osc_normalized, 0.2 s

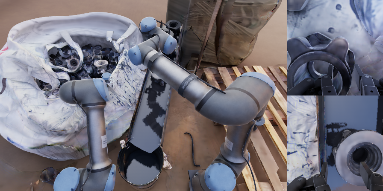R 623 -74 533, 22 -11 -97, -27 -96 5, 53. L 717 273 59, 0 0 -100, 75 66 0, 35. Camera -123 -14 1148, 63 0 -78, -2 -100 -2

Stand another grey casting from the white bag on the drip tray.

[0.000, 0.000, 0.000, 0.000, 0.000, 0.000, -0.23, 0.001, 0.001, -0.014, 0.000, 0.000, 0.000, 0.18]
